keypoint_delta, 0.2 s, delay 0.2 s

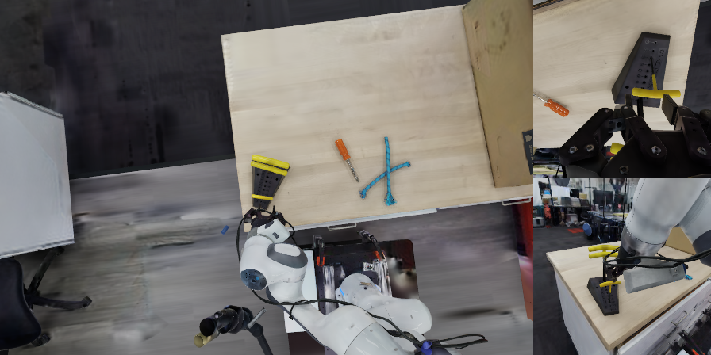R 1 1115 -29, 10 86 51, -99 2 16, 44. Camera 1271, 0 100 7, 100 0 0

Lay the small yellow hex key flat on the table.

R486527483502495512493492513
